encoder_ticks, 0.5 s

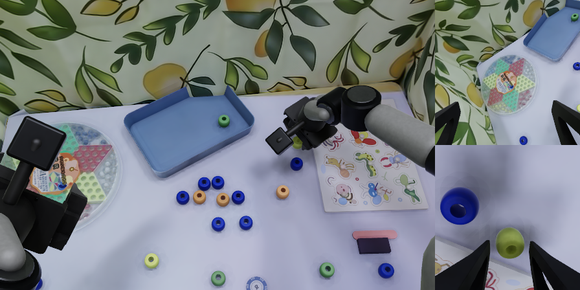R joints -37 44 -48 -87 -36 -2 -64, 502 -205 25, 12 7 -99, 86 48 14, 39. L joints -145 106 -126 -141 74 44 9, 282 239 368, 80 -2 -59, -34 -83 -43, 89. Camera 12 48 827, 53 -7 -85, -13 -99 0
1630,2551,1499,1053,1643,2028,1315,39,396,3249,615,444,2888,2554,2152,89

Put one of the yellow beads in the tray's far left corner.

1635,2539,1503,1071,1635,2020,1319,38,396,3249,615,444,2888,2554,2152,89
